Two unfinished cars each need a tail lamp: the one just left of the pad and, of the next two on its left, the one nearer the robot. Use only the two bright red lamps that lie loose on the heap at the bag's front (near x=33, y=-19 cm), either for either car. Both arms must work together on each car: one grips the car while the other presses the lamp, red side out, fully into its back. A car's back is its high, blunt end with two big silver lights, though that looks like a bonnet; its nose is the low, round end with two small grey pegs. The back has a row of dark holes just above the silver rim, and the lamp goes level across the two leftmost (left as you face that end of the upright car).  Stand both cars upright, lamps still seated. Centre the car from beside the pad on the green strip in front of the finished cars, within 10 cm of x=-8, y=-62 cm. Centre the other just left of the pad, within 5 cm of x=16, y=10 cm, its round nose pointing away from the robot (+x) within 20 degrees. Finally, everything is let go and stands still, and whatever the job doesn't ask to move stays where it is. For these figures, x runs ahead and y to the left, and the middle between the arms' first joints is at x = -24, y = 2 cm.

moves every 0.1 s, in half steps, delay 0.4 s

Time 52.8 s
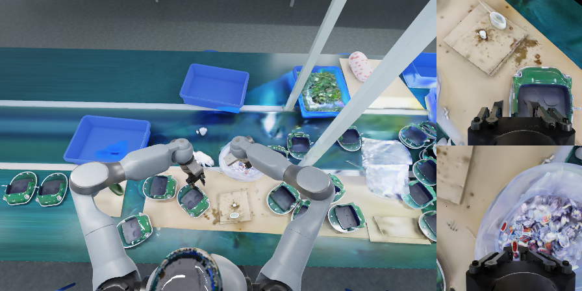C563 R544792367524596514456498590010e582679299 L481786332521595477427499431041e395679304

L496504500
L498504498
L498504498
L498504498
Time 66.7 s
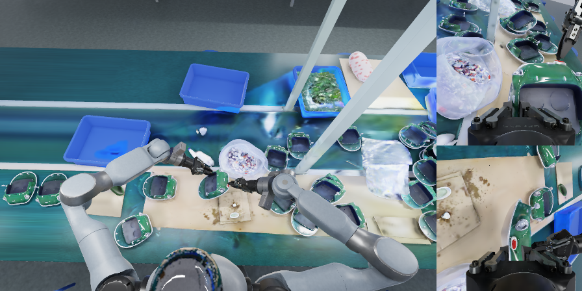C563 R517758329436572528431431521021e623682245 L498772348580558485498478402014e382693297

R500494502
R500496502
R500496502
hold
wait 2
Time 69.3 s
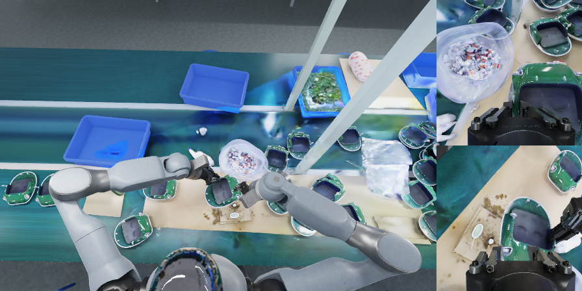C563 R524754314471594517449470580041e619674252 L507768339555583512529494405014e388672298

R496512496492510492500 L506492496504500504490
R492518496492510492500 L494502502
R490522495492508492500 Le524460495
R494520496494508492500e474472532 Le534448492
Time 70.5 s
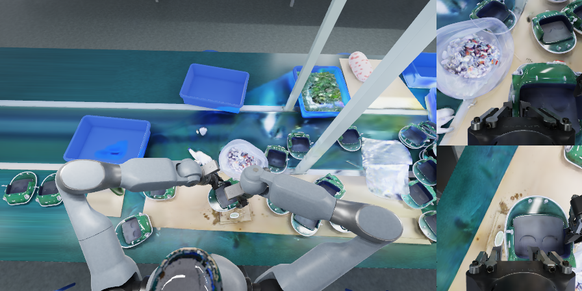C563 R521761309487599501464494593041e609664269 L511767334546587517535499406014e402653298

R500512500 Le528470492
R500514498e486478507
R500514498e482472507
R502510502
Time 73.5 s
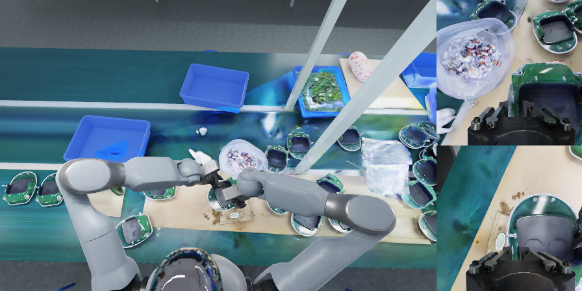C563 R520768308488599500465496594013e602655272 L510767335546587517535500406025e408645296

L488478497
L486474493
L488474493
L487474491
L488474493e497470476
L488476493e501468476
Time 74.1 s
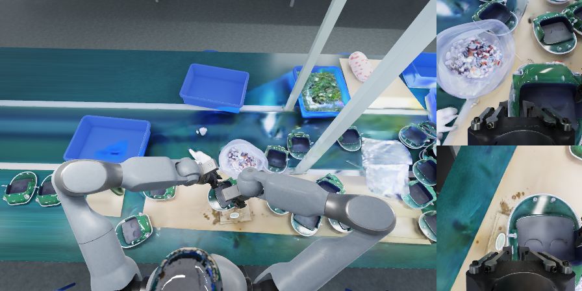C563 R520768308488599500465496594013e602655272 L509764335546587517535500406025e407644295

L486482495
L492492496
L496500498
L498502498
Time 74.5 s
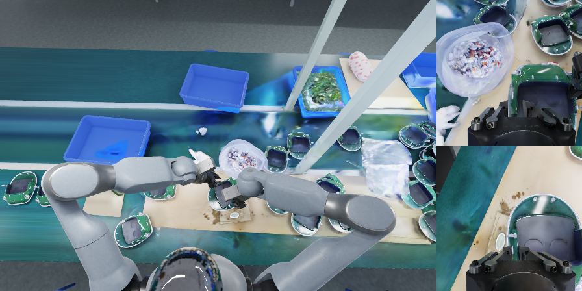C563 R520768308488599500465496594013e602655272 L507759333547587517535500406025e405640291

L498502498
hold
hold
hold
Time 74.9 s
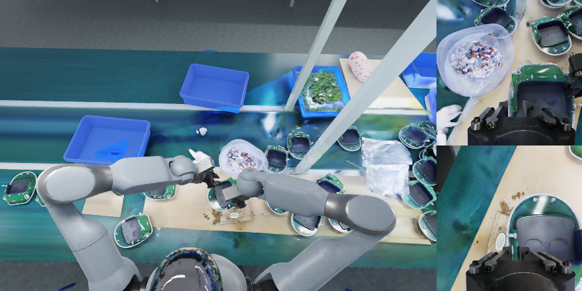C563 R520768308488599500465496594013e602655272 L506757333547587517535500406025e404637289

L492504502e500498498
L473508514504498504500e496494494
L448512531506496506500e489490487
L420516541508494506500e481488479
L393522548510494507500e474486473
L370526545511494509500e472484468
L352526540509492510500e470482464
L335526529507492512500e466482458
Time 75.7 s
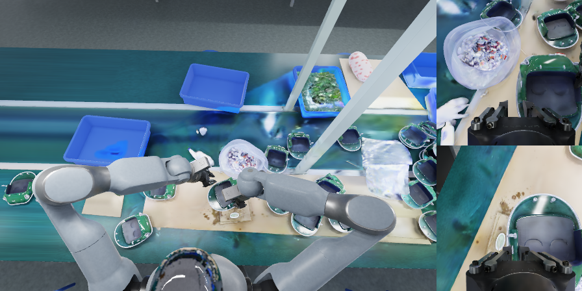C563 R520768308488599500465496594013e602655272 L498759337544588520536503407025e403636287

L325528514507494512500e463484454
L321528494505494510500e463484452
L318530472499494510500e461486450
L325530450496496508500e461490448
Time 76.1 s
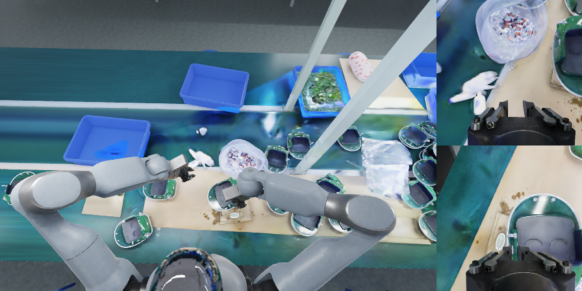C563 R520768308488599500465496594013e602655272 L470764346537589528540512409025e397633280

L338532431494496506500e463492450
L353534412490498505500e465496450
L372532399488498503500e465498452
L392532392488498501500e467500454
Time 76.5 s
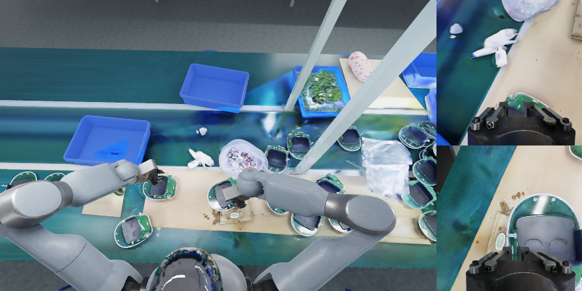C563 R520768308488599500465496594013e602655272 L434770343529591531541517410025e389630270

L414530387488500497500e472502458
L434526392486500495500e476504463
L448522403488500497500e478504469
L465518420492500496500e483504475
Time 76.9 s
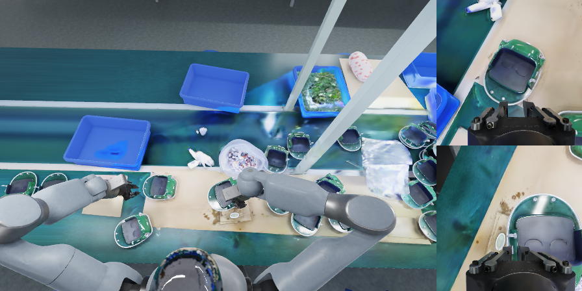C563 R520768308488599500465496594013e602655272 L405777325526593525541512410025e382629260

L480514437492500494500e487504481
L490508463494500496500e491504490
L495502488e498500496
hold
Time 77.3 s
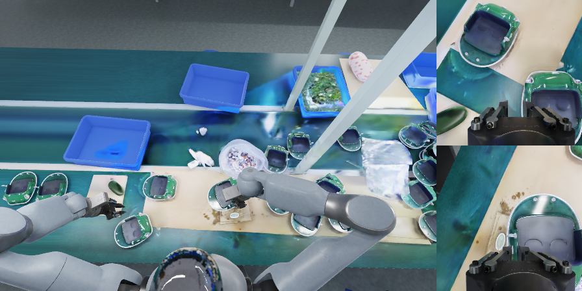C563 R520768308488599500465496594013e602655272 L391782304528595516541503409025e377630253

hold
hold
hold
R504500502e500498500
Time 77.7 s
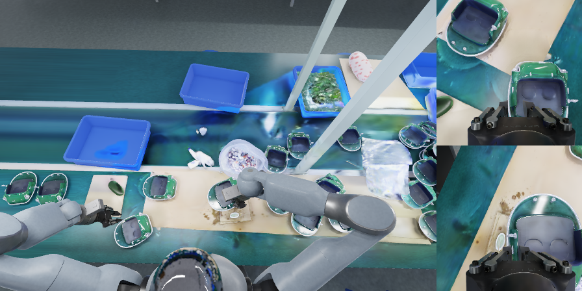C563 R520768308488599500465496594013e602655272 L389784297530595513541499409025e376630251

R512500505502500498490e500494496
R527502511502502496490e499486490
R539500516502504494490e501480484
R553500521502506494490e501476478
R565498524502506492490e502470472
R582496525502508492490e502468466
R592492527502510492490e504464460
R604490526503514490490e503464454
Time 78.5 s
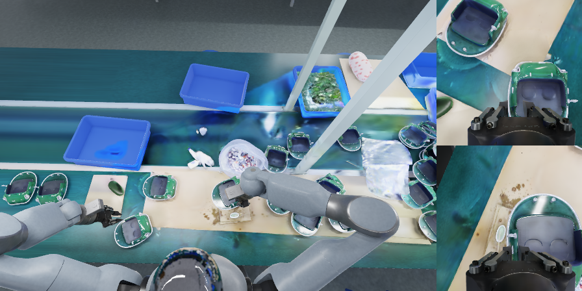C563 R525768310490600501466496594013e602653271 L389784297530595513541499409025e376630251

R614486524503514490490e503462450
R623482517503514490490e503462442
R631476513504518492490e505464438
R636474504504518494490e504466432
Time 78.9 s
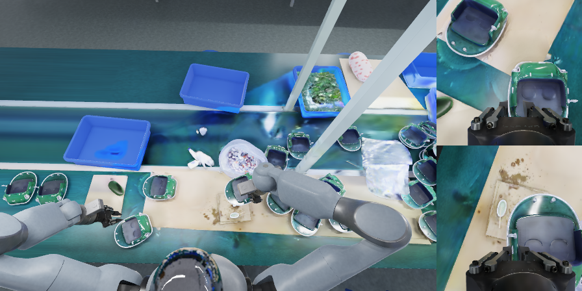C563 R540768314496600502470497595013e603647264 L389784297530595513541499409025e376630251

R642470496504520494490e504470428
R643470484504522494490e504476426
R643470472504522496490e504480422
R640472458502522500490e504486420
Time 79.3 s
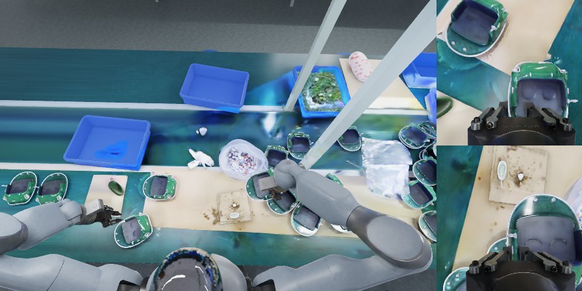C563 R567764317503600504481497598013e603638251 L389784297530595513541499409025e376630251

R635474448502522502490e503490418
R631478439504522502490e503496418
R618486427502522504490e503502418
R605494416502522508490e504510420
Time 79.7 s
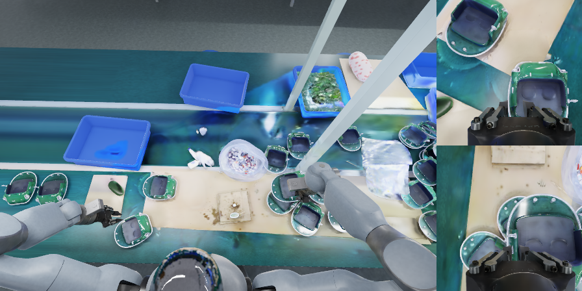C563 R595759313507600505494495600013e604634236 L389784297530595513541499409025e376630251

R595502411503520510490e504514420
R583510405503520510490e504518424
R567516404503518512490e504522428
R553524405503516514490e504526432
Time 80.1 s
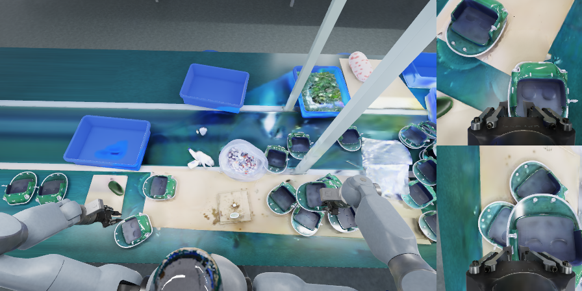C563 R618756301505600505507494600013e605633222 L389784297530595513541499409025e376630251

R541530408501514514490e505530438
R529534410501514514490e503532444
R519536417503512514490e503532448
R510538423503510514490e503532454
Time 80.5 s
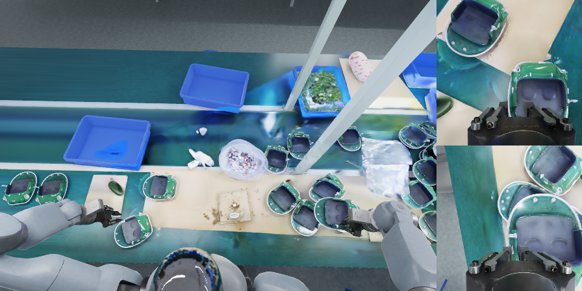C563 R635759279497600507521494597013e605637206 L389784297530595513541499409025e376630251

R502538434503508514490e504532462
R497536440501508514490e504530468
R493534448501506512490e504528472
R492530458501504510490e503524478
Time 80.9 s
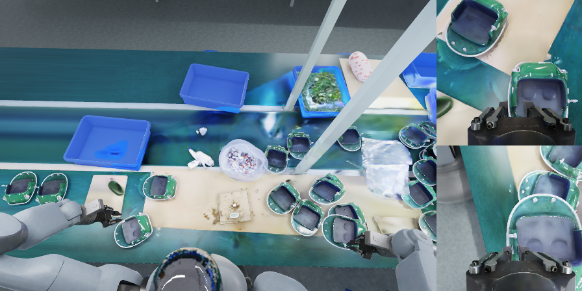C563 R640766261488599508530496595013e606643194 L389784297530595513541499409025e376630251

R492524468501504510490e503520484
R493516476500502508490e501514488
R497510486e500508492
R498504494e500502494
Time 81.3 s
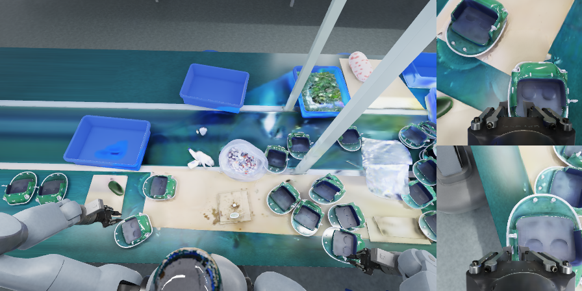C563 R640773250480597509534498594013e607648188 L389784297530595513541499409025e376630251

hold
hold
hold
hold
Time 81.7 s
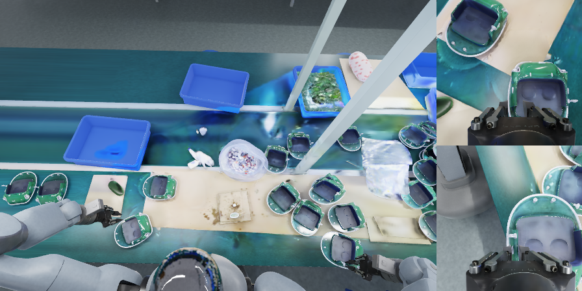C563 R639776246476597510535500594013e607651186 L389784297530595513541499409025e376630251

R498530500
R500560500
R496572498
R500542498
R502536498
R504540502
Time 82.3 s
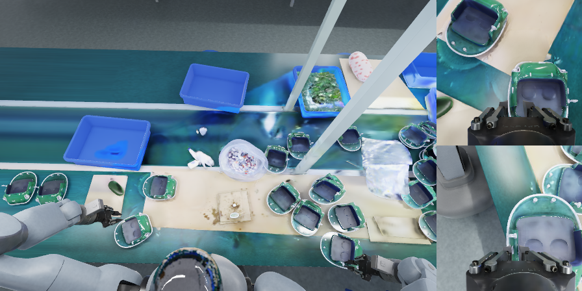C563 R639780246476597510535499594013e608653187 L389784297530595513541499409025e376630251

R500544498e514526507
R502534500e510522501
R502526500
R502520502
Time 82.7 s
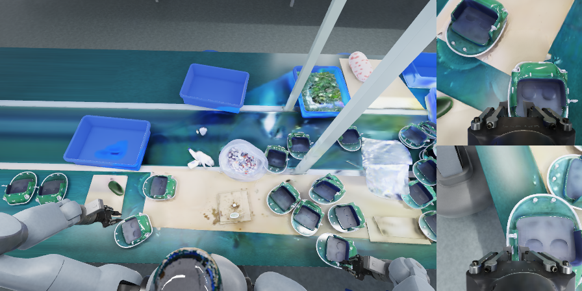C563 R638790246476596510535499594013e612657190 L389784297530595513541499409025e376630251

R502512500
R502510500
R502512500
R502512500
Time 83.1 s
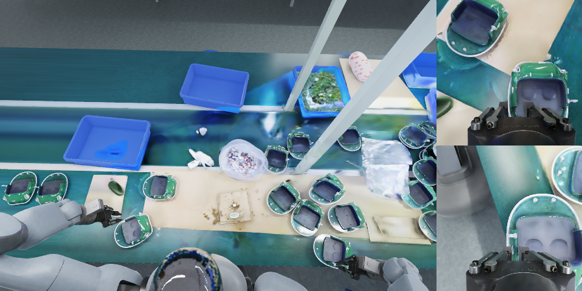C563 R638796245475596510535499594013e614661191 L389784297530595513541499409025e376630251

R502512500
R502512500
R502512500
R502508500
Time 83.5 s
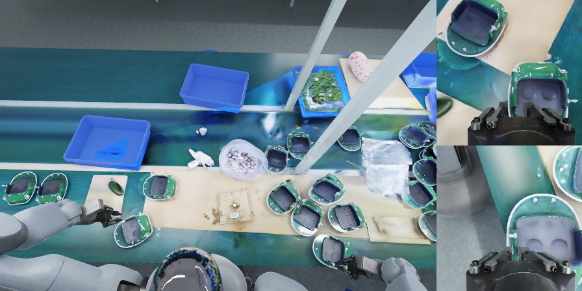C563 R638799245475596510535500594013e615662192 L389784297530595513541499409025e376630251

hold
hold
hold
hold
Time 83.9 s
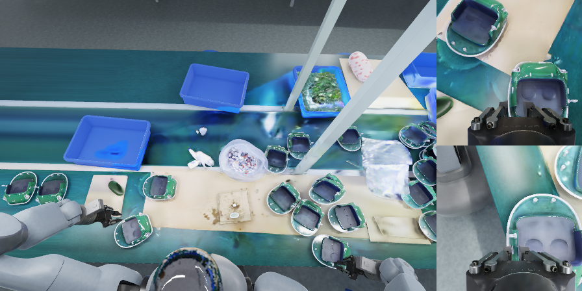C563 R638801245475596510535500594013e616663193 L389784297530595513541499409025e376630251

R502502500500500500514
R502500500500500500514
R502500500500500500512
hold
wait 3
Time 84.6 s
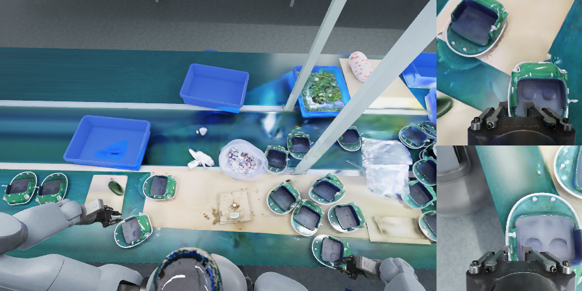C563 R639801246476596510535499594023e616663193 L389784297530595513541499409025e376630251

R504482498
R508466498
R516438497
R520420495
R516448495
R506484500
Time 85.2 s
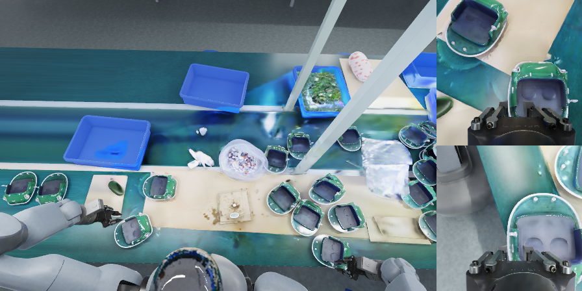C563 R639799245475596509535500594025e615662193 L389784297530595513541499409025e376630251

hold
hold
hold
hold
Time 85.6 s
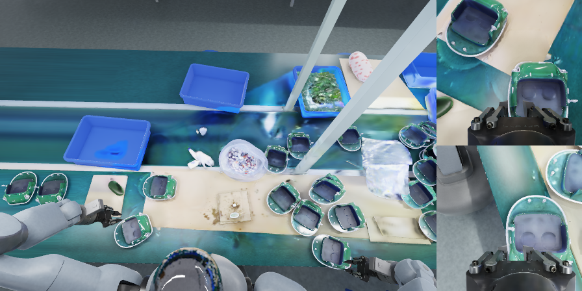C563 R642788244476596510535499593025e612658189 L389784297530595513541499409025e376630251

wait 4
R502498502502502498500e498496500
R507486512502502496500e494486504
R515468525502504492500e493472510
R522454541501504488500e489460521
R523444553503504486500e486448529
R518436567503504484500e484440539
R510432578501502484500e481436551
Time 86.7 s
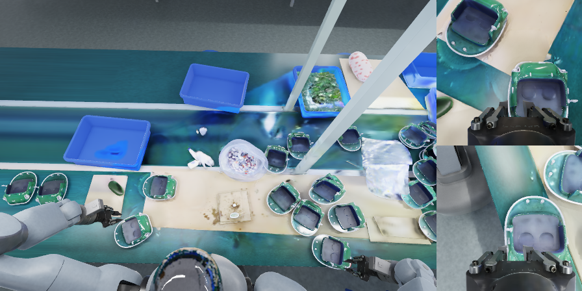C563 R643786246477597511536498593025e611656190 L389784297530595513541499409025e376630251

R497434592501496484500e480436565
R482444601499494484500e478436577
R462456606497492486500e477442587
R442472607495488488500e477450595
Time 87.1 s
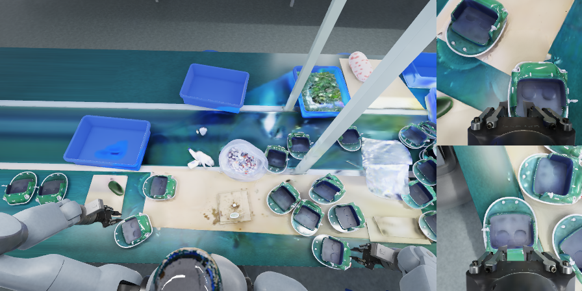C563 R647774259488598514539492592025e608646196 L389784297530595513541499409025e376630251

R426490604493486490500e476460602
R409508595494486494500e476470604
R400522580492484496500e478480599
R399532562490484499500e479490593
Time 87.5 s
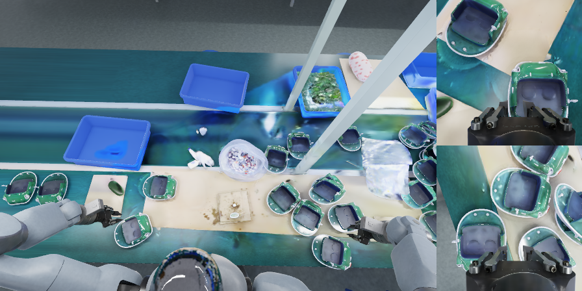C563 R642763280498599514535488593025e604634212 L389784297530595513541499409025e376630251

R403536548492486500500e483498583
R416534533492490502500e484502569
R435528520492492502500e489504553
R465518512496494500500e494504530
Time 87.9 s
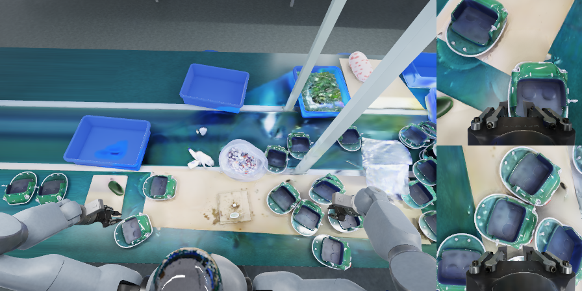C563 R624764299500600509525491596025e600628231 L389784297530595513541499409025e376630251

R488508505e497500512
hold
hold
hold
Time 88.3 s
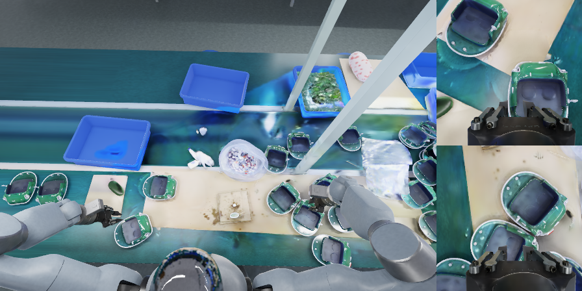C563 R608770306498600505518496598025e597628244 L389784297530595513541499409025e376630251

hold
R507496510500500496500e492496508
R518488537499500486500e480494533
R526478579499496474500e460492564
R517472617500492468500e441496597
R484480649500488466500e425510620
